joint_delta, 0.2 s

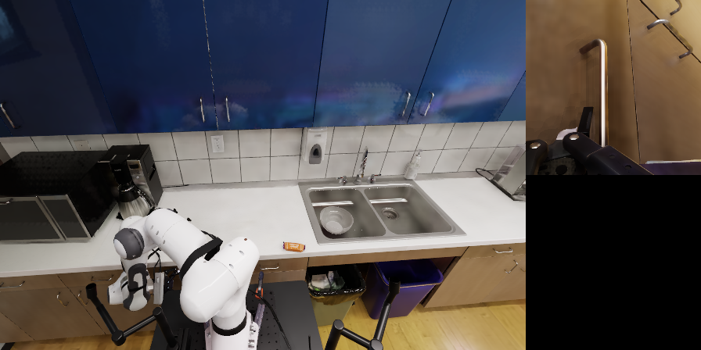R joints 50 79 10 -87 -66 105 38, 362 275 33, 43 -76 -49, -75 0 -67, 87. Camera -404 -76 1219, 82 -7 -57, -8 -100 0

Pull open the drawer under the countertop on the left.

R496489512470503505502500
